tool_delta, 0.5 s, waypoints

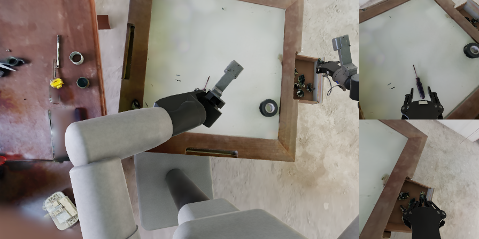R 749 778 287, 19 81 55, 91 -36 21, 5. L 235 797 132, 21 94 27, 79 -1 -61, 49. Camera 849, 17 98 5, 99 -17 0

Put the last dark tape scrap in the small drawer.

R487490532499501500495 L494498519501500500501
